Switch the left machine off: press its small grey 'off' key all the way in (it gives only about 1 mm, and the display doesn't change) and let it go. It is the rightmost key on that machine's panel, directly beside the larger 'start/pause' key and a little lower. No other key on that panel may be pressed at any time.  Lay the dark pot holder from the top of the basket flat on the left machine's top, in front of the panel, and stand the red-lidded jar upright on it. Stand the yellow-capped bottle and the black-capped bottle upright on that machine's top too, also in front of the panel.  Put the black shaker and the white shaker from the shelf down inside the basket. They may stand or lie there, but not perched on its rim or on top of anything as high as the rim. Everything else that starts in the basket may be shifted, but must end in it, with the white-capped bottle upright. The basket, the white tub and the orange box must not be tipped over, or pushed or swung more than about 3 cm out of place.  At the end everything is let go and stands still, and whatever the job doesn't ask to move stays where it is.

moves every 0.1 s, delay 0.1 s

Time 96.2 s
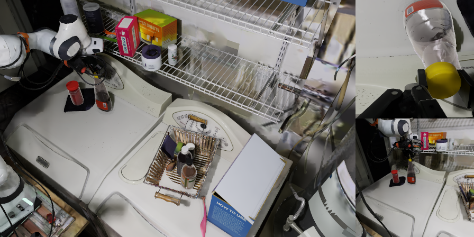C550 R402745520509599514421498561036e337650410

R510489508502504496490
R509489507502504496490
R509490507501504497490
R509491506501504497490
R509492506501504497490
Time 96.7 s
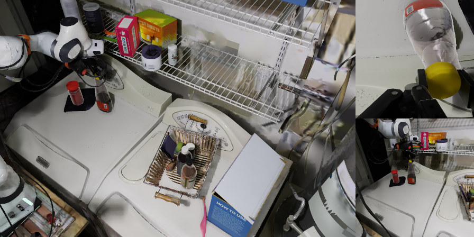C550 R402745520510598515421498562036e337650410

R509493506501504497490
R509494506501504497490
R509494506501504497490
R508495506501504497490
R508496506501504497490
R508496506501504497490
R508496506501504497490
R508496506501504497490
R508496506501504497490
R508496505501503497490
R507496505
R506496503
R504496503
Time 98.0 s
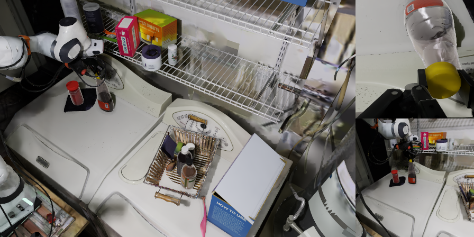C550 R403745521513598516423500564036e338650410

R503496502
R502496502
R501496502
R500496502
R499497502
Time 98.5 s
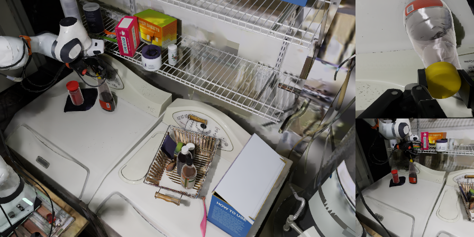C550 R404745522513598516423500564036e338650411

R498497501
R498498500
R498498499
R499499498
R499500498
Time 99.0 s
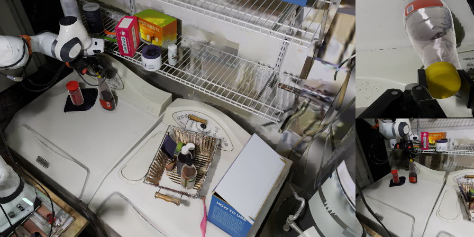C550 R404744523513598516423500564036e338650411

R499500497
R499500498
R499499498
hold
hold
hold
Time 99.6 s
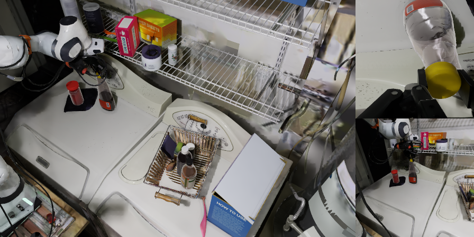C550 R404744522513598516423500564036e338650411

R499499499500500500537
R499499499500500500537
R498487497500500500537
R496477494500500500529
R497462489500500500520
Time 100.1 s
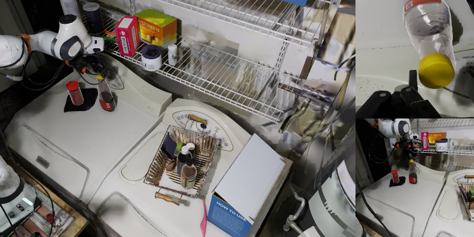C550 R404741522514598516423500564057e337650410

R499451486501501500511
R515447482504504497500
R530448479506506494500
R551452477509508492493
R566454477510510490493
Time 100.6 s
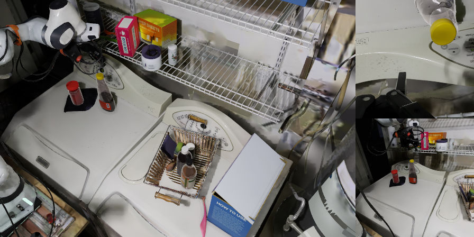C550 R410720518521596520427502568072e332648404

R579459484511511488493
R588462491511510486500
R593469500510510486500
R597475508510510487500
R602483517509510488500
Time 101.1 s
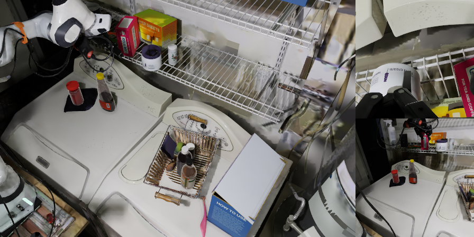C550 R441698510541587530439502579063e336648403

R605489524509509489500
R603495528508508490500
R599499531508507491500
R584503530506506492500
R569505527505505494500
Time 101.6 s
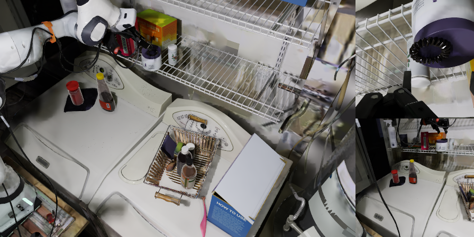C550 R474692515554578532448501585063e350654412

R547507522504503496500
R530507516503501497500
R518507511
R512507508
R510509506
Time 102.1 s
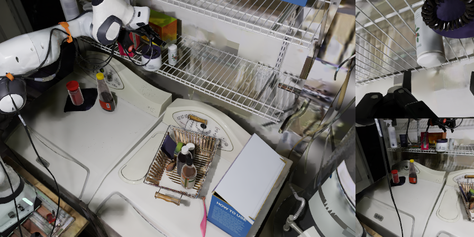C550 R483691519556575534449499586063e359660418

R509511505
R508511505
R506508504
R503504502
hold
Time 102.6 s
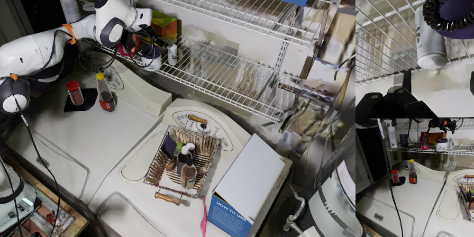C550 R486694521557575534449500586063e361662419

R499497500
R498497499
R497499499
R497500499
R498501499
